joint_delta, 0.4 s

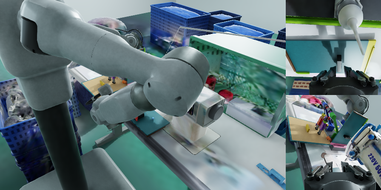R joints 11 18 -116 130 15 0 40, 302 -71 144, 63 65 -43, 76 -39 51, 23. L joints 5 -58 49 -63 85 -25 37, 697 239 26, 57 6 -82, -8 100 2, 23. Camera -124 -763 711, 50 65 -58, 80 -61 0

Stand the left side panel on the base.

R500500500500500500500501 L499492503514505502493501
